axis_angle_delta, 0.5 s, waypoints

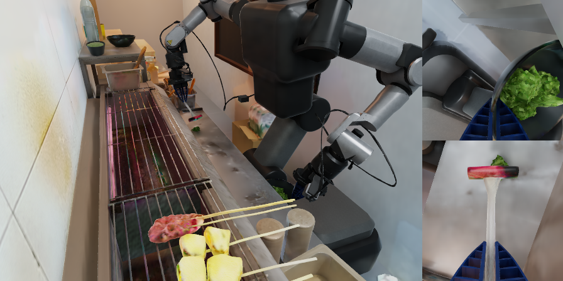R 246 -424 124, -9 30 -95, 95 31 0, 9. L 15 236 -57, 34 -30 -89, 67 -59 45, 3. Camera 552 832 583, -30 -83 -48, -94 34 -1

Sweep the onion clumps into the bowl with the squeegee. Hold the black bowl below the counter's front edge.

right position: 0.4 -3.2 -0.1; rotation: -0.34 0.03 -0.94 0.9; gripper: 0.0
left position: 0.0 0.0 0.0; rotation: -0.07 -0.99 -0.12 0.1; gripper: 0.0
